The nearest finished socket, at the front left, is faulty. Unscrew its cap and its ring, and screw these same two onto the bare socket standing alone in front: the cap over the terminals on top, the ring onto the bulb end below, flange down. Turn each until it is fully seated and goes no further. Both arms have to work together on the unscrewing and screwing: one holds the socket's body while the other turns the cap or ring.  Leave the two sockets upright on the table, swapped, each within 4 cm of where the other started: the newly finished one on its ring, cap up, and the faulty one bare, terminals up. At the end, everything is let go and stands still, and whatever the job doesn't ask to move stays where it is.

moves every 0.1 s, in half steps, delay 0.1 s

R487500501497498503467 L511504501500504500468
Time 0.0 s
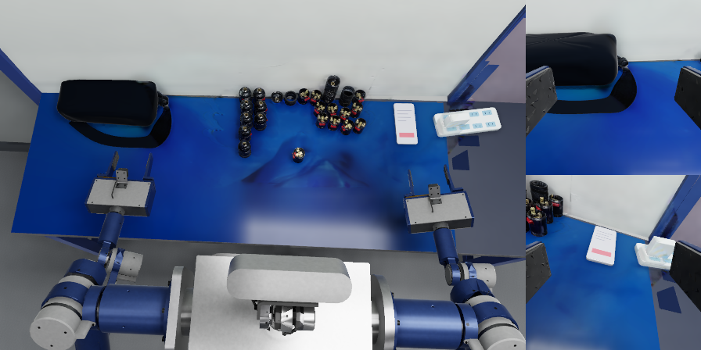C573 R613789340506538592596471506086e619770198 L412788349505536593600501494086e403772206

R479500500494498503467 L518506502503506500468
R474498502493496504487 L522508504503506500487
R473498503493496504500 L524506503503506500500
R474498502493496501500e483516520 L524506503503506500500
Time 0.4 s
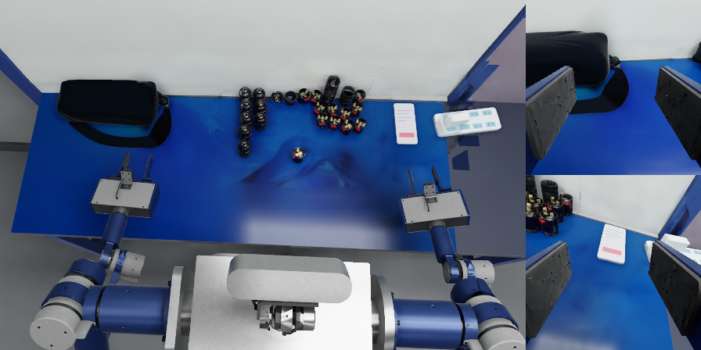C573 R608789340503542591596475509055e618772200 L416790349509535593600500490057e403772206

R474498502493496501500 L522508504503506500500
R474498502493498504500 L522506504503506500500
R484498501 L513502502e487500504
R484498501496498501500 L513502502501504501500e486500505
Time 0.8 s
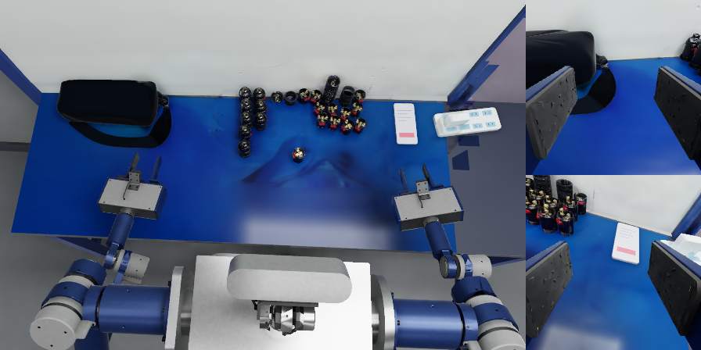C573 R602788340499547588597478512054e616775205 L421792350514534593599499486056e402772206

R477500502493496504500 L520504504503508503500
R474500502493496504500 L524506505503508500500
R474498502493498504500e479514524 L522506504503506500500
R474498502493498504500e475516526 L522506504503506500500
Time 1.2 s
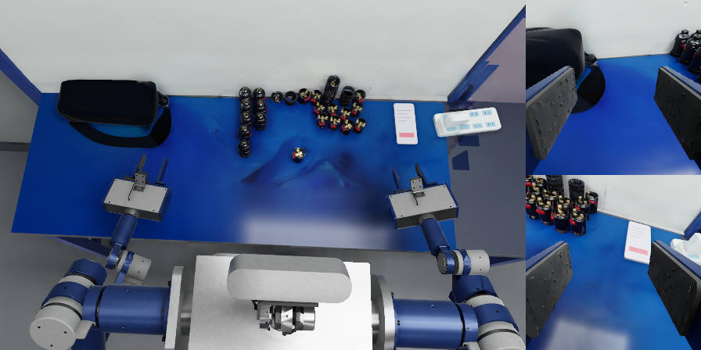C573 R597788341495551586597482516054e614777209 L426795349519533592598499481056e399772206

R476498503494496503500 L522506504503506500500
R477500502494496503500 L522506504503506500500
R487500501 L514502504
R484500501494498503500 L515502505501504501500
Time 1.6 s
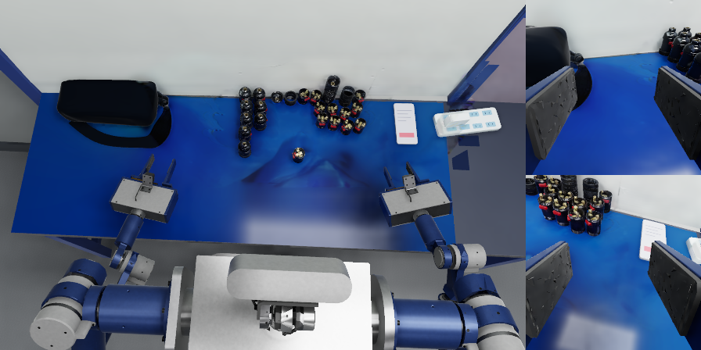C573 R591788341491554584597486519054e610780215 L431797349523532592597498476056e399773207

R479500500491498502500e476512530 L521506505503506500500
R476498503493498504500e472512531 L524506505503508500500
R474498502493498504500 L522506504503508500500
R476500500493498504500 L525504504504508502500
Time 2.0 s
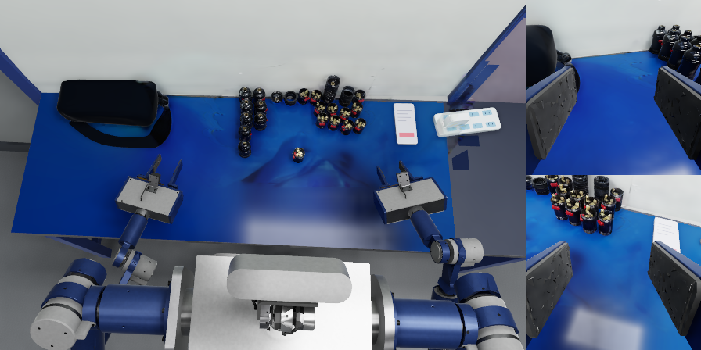C573 R586788342488558580597490522054e606782221 L435799350528531591596498471056e398773209

R477500502493498504500 L525506504504506502500
R477500502493496501500 L524506505503506500500
R487500501 L512502505
R487500501496498501500 L514500504503504500500
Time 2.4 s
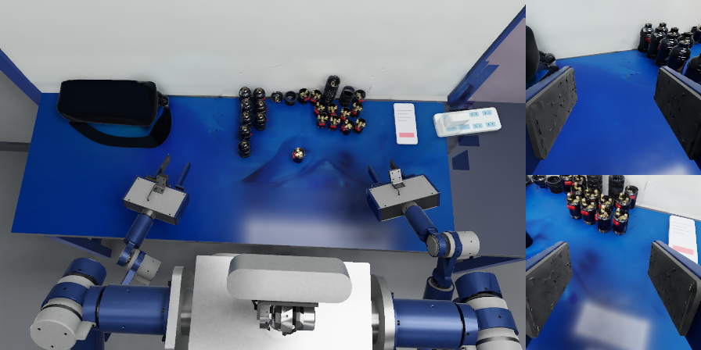C573 R580787342484561578597494525054e602784227 L440801350533530590594498467056e397774210

R480500502493498504500 L521504505503506500500
R476498503493498504500 L524506505503508500500
R477500502493498504500 L524506505504508502500
R477500502493498504500 L525506504504506502500
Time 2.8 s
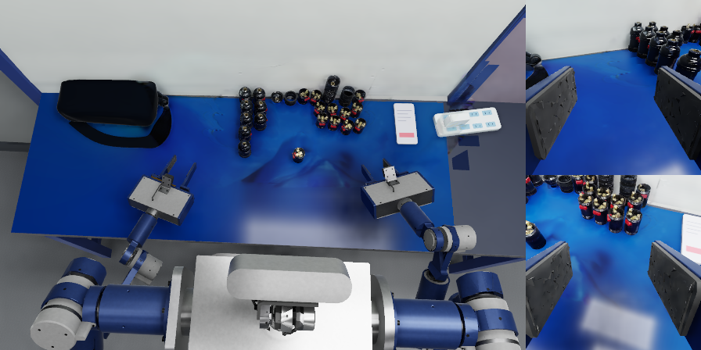C573 R575786342480564574596498527054e599785233 L445803350537528588592497462056e396775212

R477500502493498504500 L524506505503506500500
R476500500493498504500 L524506505503506500500
R487502501 L515500505
R487502501496498501500 L515500505503504500500
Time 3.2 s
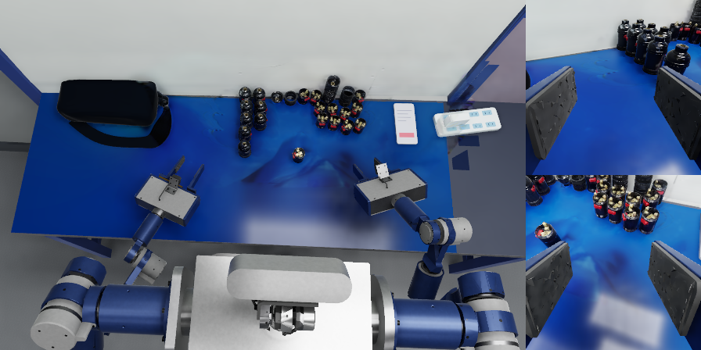C573 R569786343476567571596502529054e595785239 L450806350541527587590498458056e396776214

R480502502491498502500 L521504505503506500500
R477500502493498504500 L525506507503508500500
R477500502493498504500e496498528 L525506507503508500500
R477502502493498504500e497498530 L524506505504508502500
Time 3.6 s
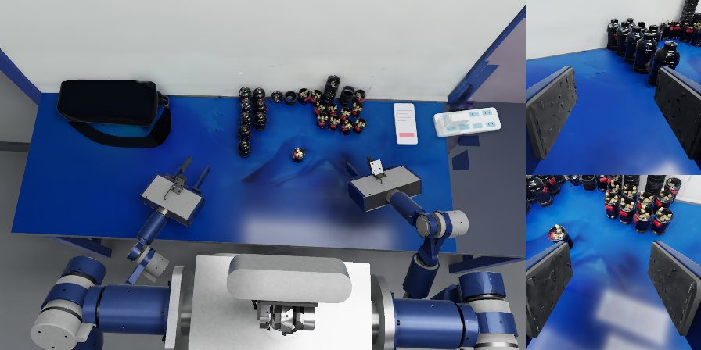C573 R564786343473569567595507532054e592785244 L455807351546526585588497453056e395777217

R479500503493498504500 L524504505504506502500
R477500502493498504500 L527504506503506500500
R487500501 L517500507
R487502501496500501500 L514500506503504500500
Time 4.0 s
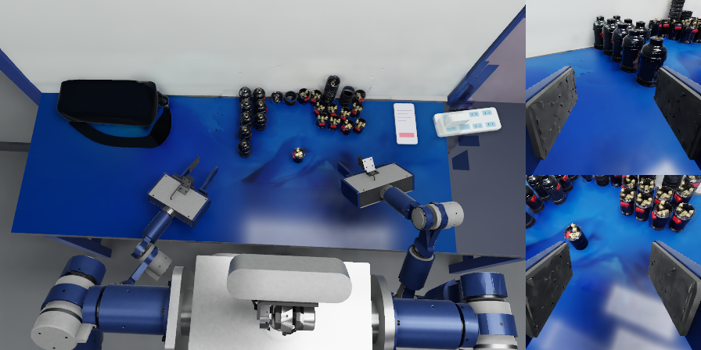C573 R558785344469571563594512533054e590784249 L460810351550525583586498449056e395778220

R480504502491498502500 L521504505503506500500
R477502502491498502500e494494529 L525506507503506500500
R477500502493498504500e499496525 L525504507504506502500
R477500502493498504500 L525504507504508502500
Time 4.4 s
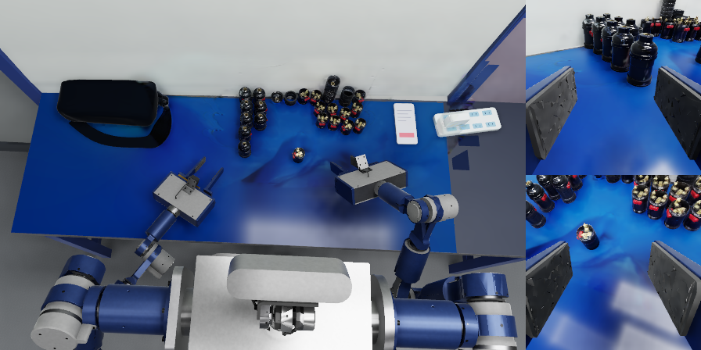C573 R553785344466573559593516534054e587783253 L464812351554524581584498445056e395779223

R479502503493498504500 L525504507503508500500
R480502502493498504500 L522504507503506500500
R487502501494498503500 L517502507
R490502501496500501500 L511500509503502500500
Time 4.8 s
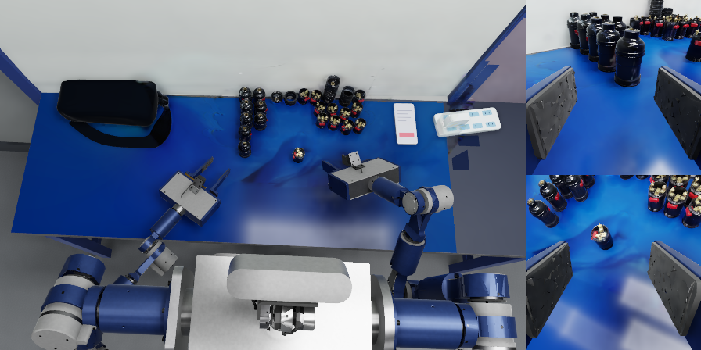C573 R548785344462575554591521536054e585782257 L469814351558523578581498441056e394780227

R489502502496500501500 L511500512
R487504501496498501500 L511500512
R490504501496498501500 L512500511
R493502501496500501500 L509500510503502500500
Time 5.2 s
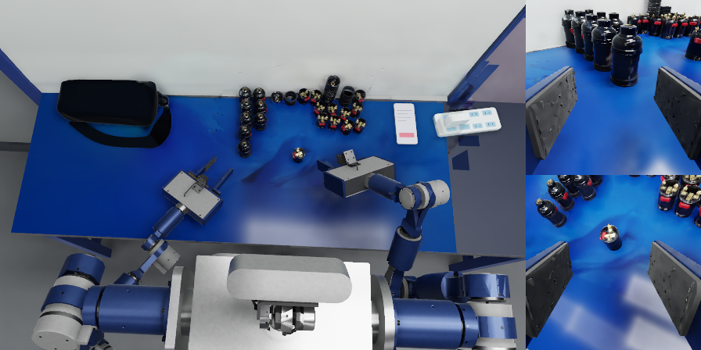C573 R544785345459575551590523537054e583781260 L471815352559523578580498440056e395781228

R493502501496500501500 L508498512
R493504501 L508498509
R496504501496500501500 L508498509
R497502500e508498512 L507498507
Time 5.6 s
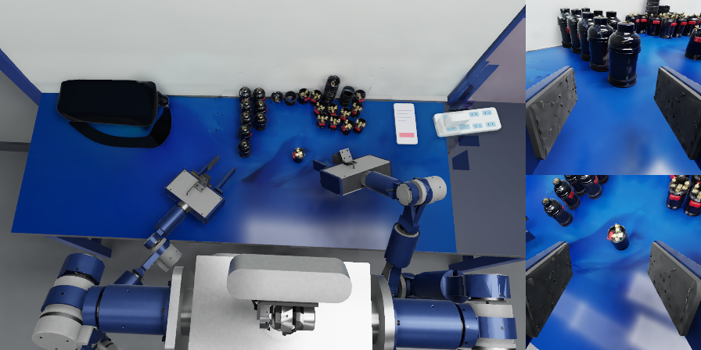C573 R541785345457576549589526538054e581780261 L473816353559522577579498439056e396781230

R497502500e508498509 L505496509501502501500
R499504501497500500500 L505496509
R499504501 L505496509
R497504500 L507498507
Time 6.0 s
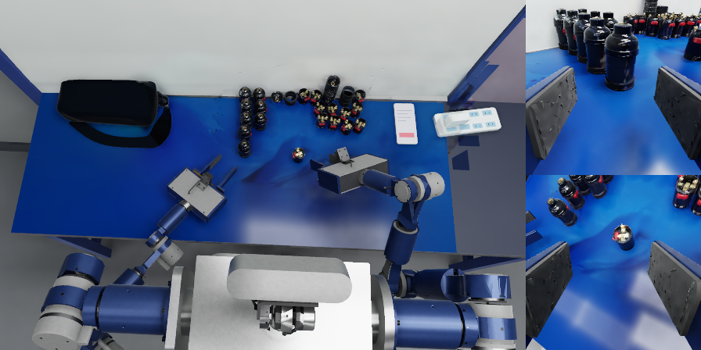C573 R539784345456576547588527538054e581780263 L474816354560522577579499438056e397782232

R499504501497502500500 L507498507
R496504501496500501500 L505498509503500500500
R496502501 L505496509
R499504501497500500500 L507496507
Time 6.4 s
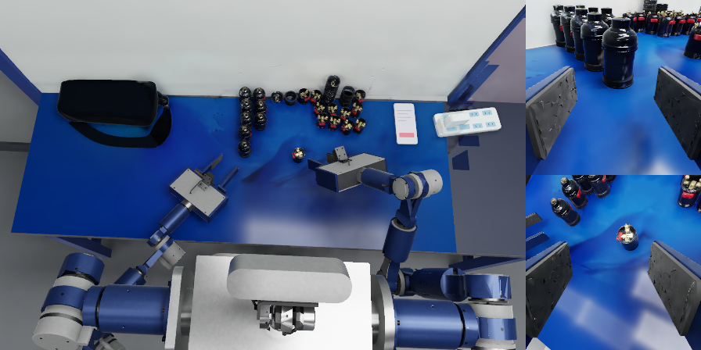C573 R538784345455577546588529538054e580779264 L475818355561522577579498438056e397782232

R499504501 L507496507503502500500
R500504500 L504496507
R503504500 L501496507
R506504500 L501494504
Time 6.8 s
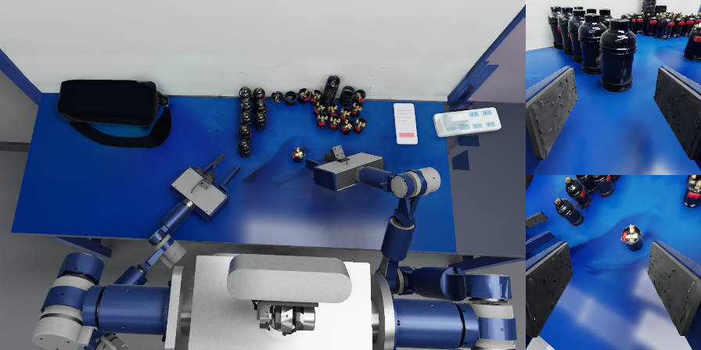C573 R536784345454577545588530538054e580779265 L476818355561521576578498438056e398783233

R507504499 L501494504
R507504499 L500494506
R507506502 L500494506
R504504502 L500496503
hold
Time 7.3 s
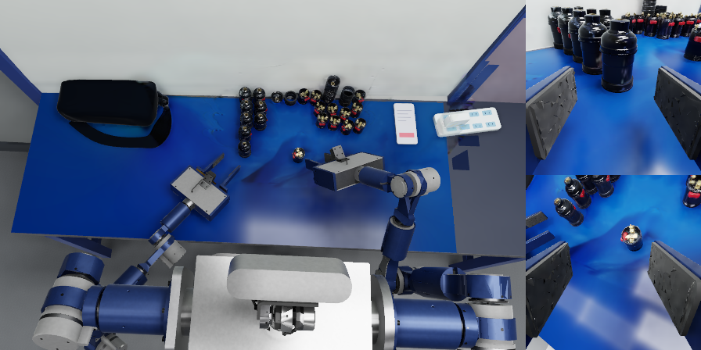C573 R536784345455577545588530538054e579779265 L477818356561521576578498438056e398783234

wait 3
L508504509
L516508518
L519506521
L517504519
L512504513
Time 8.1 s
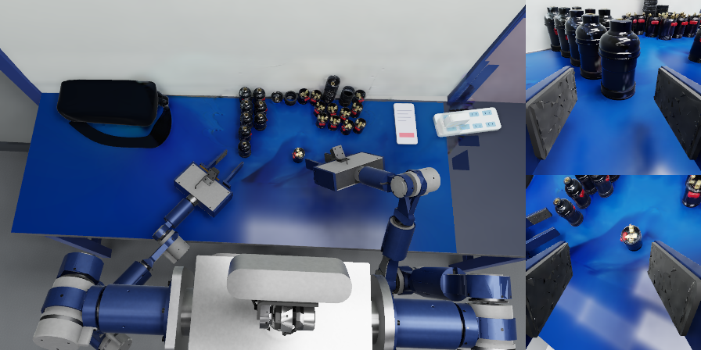C573 R536784345455577545588530538054e579779265 L479818359561521576578499438056e401784237

L511504512
L512504513
L513504515
L511504512
